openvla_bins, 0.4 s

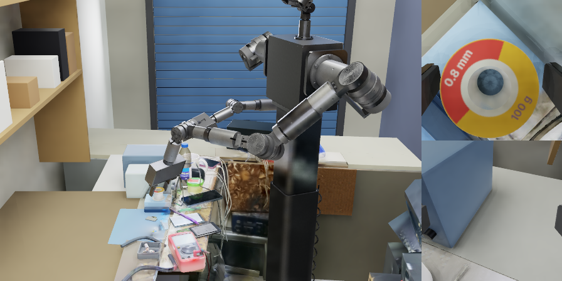R -133 -22 2314, -87 45 -18, -36 -34 87, 80. L -209 199 1978, -30 75 59, 70 -24 67, 63. Camera 927, 0 -94 -34

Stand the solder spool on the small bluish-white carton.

128 128 128 128 128 128 255 129 116 124 127 128 128 196
